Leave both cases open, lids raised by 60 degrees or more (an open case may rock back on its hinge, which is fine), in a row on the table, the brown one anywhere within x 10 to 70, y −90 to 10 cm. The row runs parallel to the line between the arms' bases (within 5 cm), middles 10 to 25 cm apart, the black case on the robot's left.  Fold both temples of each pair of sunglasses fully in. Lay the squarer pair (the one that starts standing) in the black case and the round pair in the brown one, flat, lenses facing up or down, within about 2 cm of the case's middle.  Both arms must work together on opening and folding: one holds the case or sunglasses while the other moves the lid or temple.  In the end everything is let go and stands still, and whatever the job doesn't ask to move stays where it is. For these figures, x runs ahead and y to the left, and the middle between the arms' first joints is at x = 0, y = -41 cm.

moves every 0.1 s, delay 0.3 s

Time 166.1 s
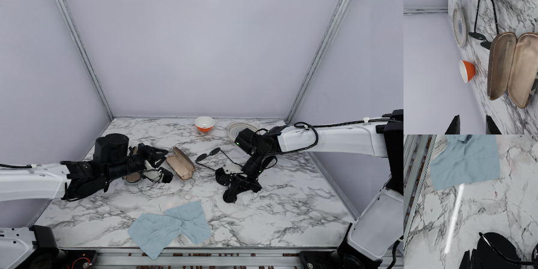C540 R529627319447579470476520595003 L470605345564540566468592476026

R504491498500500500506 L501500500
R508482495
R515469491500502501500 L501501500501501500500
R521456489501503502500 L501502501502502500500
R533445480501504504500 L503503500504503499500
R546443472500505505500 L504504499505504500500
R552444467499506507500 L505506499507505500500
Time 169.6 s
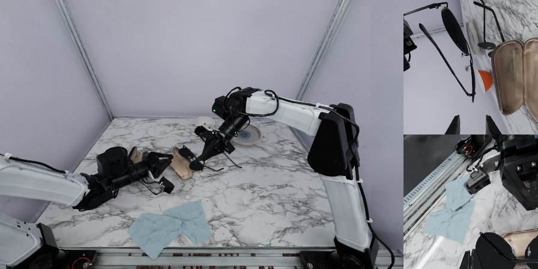C540 R504598334434556451444505583002 L475610344574523563468595503026

hold
hold
hold
hold
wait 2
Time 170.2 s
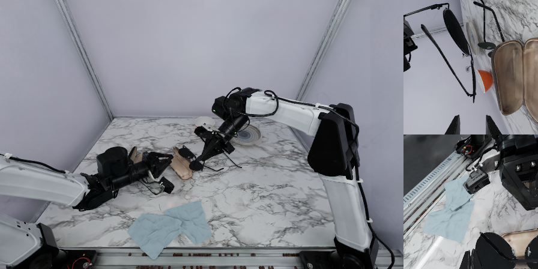C540 R503598334433556451444505583002 L475610344574523563468595503026

L505503504499499499500
L510505507
L516505513498498498500
L521497516500498496500
L521485517503497494500
L520482514504498494500
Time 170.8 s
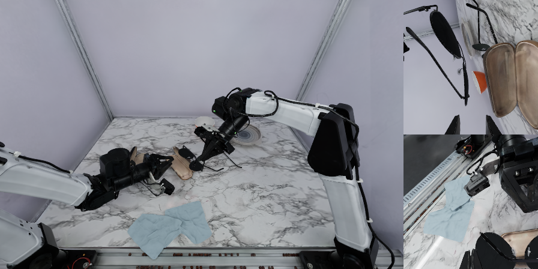C540 R503599334433556451444505583002 L475614344573527563465594500026

L518483512504499494500
L516485512503499495500
L516485511503499495500
L515485510503500495500
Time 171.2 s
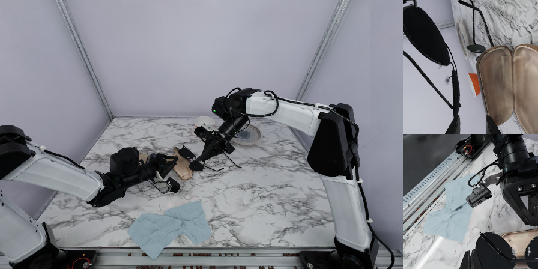C540 R503599334433556451444505583002 L478617348572528563465594497026

L516485510503500495500
L516486510503500496500
L514485508503500496500
L512484506503500496500
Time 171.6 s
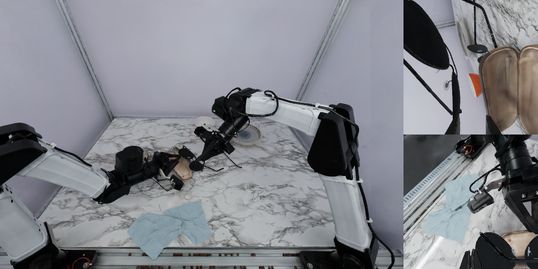C540 R503599334433556451444505583002 L481617350572528564466594497026

L510484504503500496500
L510485503503500496500
L510485503503500496500
L510485503503500496500
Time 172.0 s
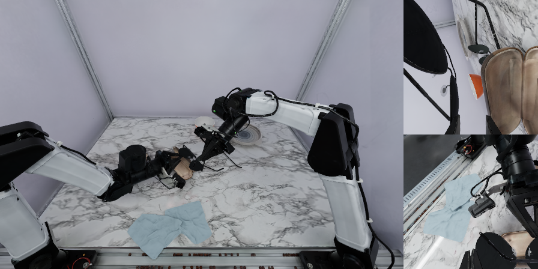C540 R503599334433556451444506583002 L482617352572528564466594497026

L508486503503500496500
L505491502502500497500
L502495501
hold
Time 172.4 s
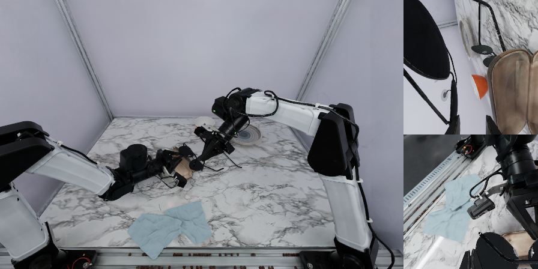C540 R503599334433556451444506583002 L484615352572526564468595499026

hold
L500499500500500500495
L500500500500500500495
L500500500500500500493
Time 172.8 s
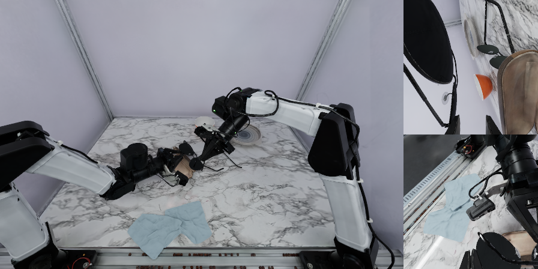C540 R503598334433557451444505583002 L484614353573524565469595500026

L500500500500500500493
L500500500500500500493
L500500500500500500493
L500500500500500500494
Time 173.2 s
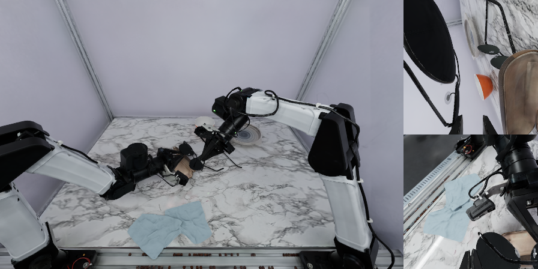C540 R503598334433557451444505583002 L484613353573523565470595500019

L500500500500500500495
L499501500500500500495
L500500500500500500495
L500501500500500500495
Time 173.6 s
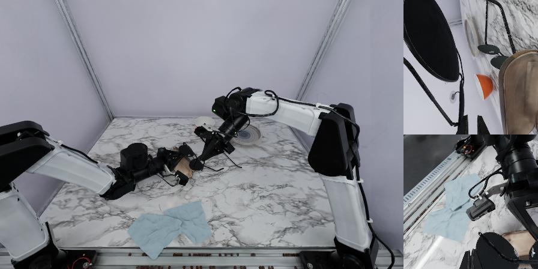C540 R503598334433557451444505583002 L484613353573523565470595500009

hold
hold
L495500496
L490500492500500501506
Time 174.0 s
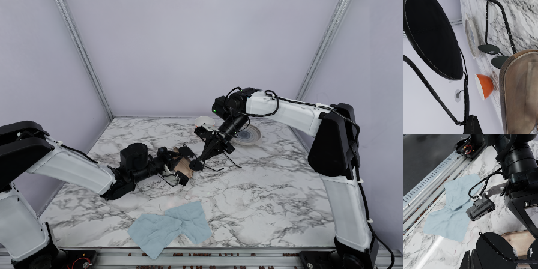C540 R503598334433557451444505583002 L485613353573523565470595500000

L486498487500500501514
L482498484500500501510
L482495485500500500506
L485495487500500500513
L486498488500500501514
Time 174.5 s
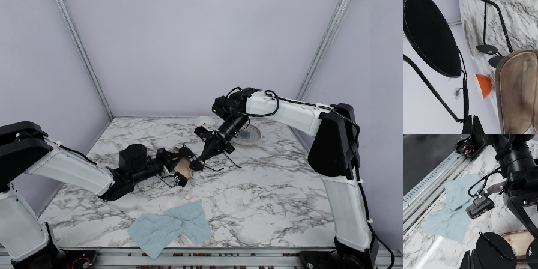C540 R503598334433557451444505583002 L483614351573524565469595500007

L487501488499500501510
L488503491
L488503491498500502512
L488503491498500502512
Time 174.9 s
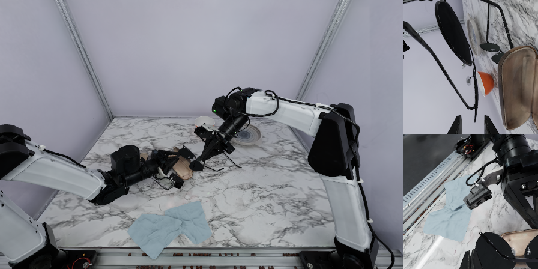C540 R504598334433557451444505583002 L480611348573522565471596501023

L488503490498500502508
L489506491498500502500
L491509493497500503500
L492511494497500503500
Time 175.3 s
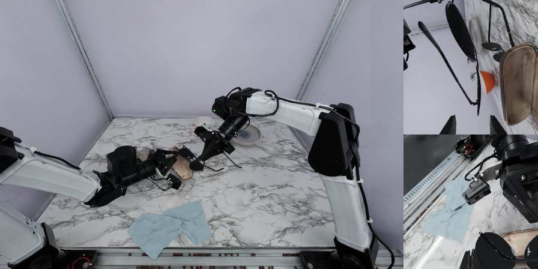C540 R504598334434557451444505583002 L479609347573520565472596502034

L493510495497500503500
L493509495497500503500
L493509495497500503500
L493508495498500503500
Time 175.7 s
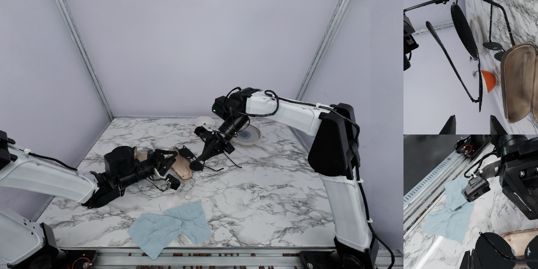C540 R504598334434557451444505583002 L478609346573520565472596502035

L495505497
L497503499
L499502501
hold
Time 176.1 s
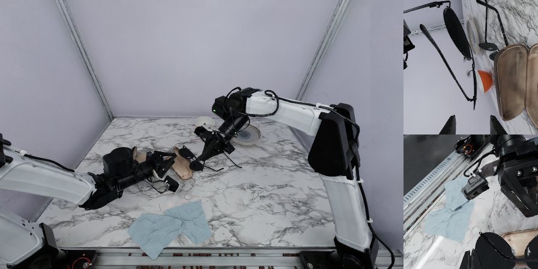C540 R504598334434557451444505583002 L477610345573523565470595500035

hold
hold
hold
L506501504
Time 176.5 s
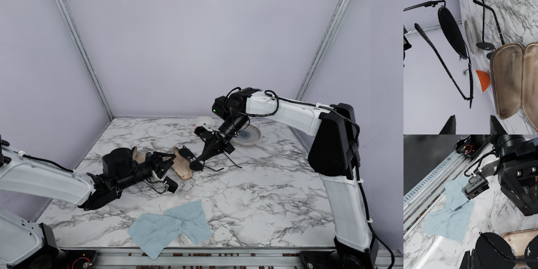C540 R504598334434557451444505583002 L477611345572524565469595499035

L510501508500499500500
L515502512
L518499515
L516496514
L514495512
L513495511
L513495511502499498500
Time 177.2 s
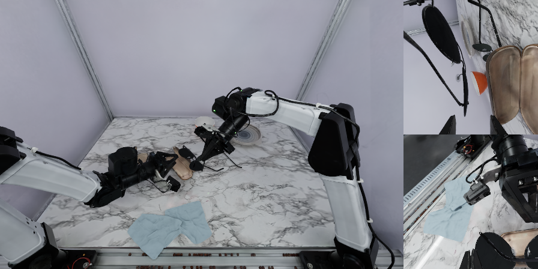C540 R504598334434557451444505583002 L479614347572526564468595498035

L512494510502499498500
L512494509502499498500
L512493510502499498500
L513493510502499498500
